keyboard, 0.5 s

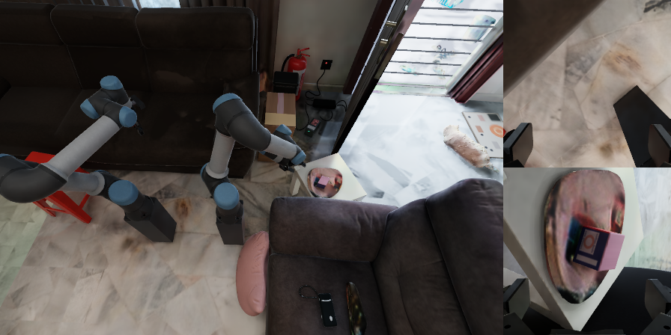R 279 1199 738, 78 62 -11, 62 -78 -7, 85. L -601 958 831, 0 100 -3, 71 -2 -71, 85. Camera 1698, 0 85 53, 100 0 0

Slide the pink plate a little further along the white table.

R> x1
